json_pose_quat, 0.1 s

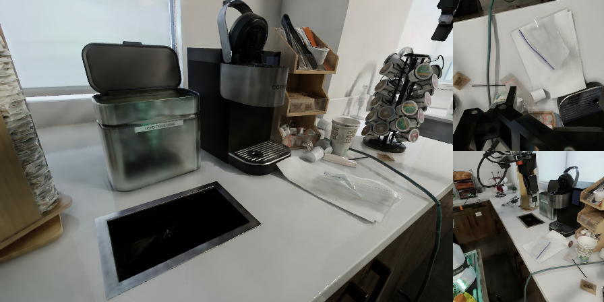R 415 -118 352, 13 5 -99, 23 97 8, 88. Camera 276 484 329, 74 -53 -42, -56 -82 4
{"arm": {"position": [0.415, -0.118, 0.352], "rotation": [0.064, 0.120, 0.990, 0.031], "gripper": 0.088}}

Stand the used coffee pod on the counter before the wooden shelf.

{"arm": {"position": [0.466, -0.127, 0.370], "rotation": [0.104, 0.122, 0.987, 0.021]}}
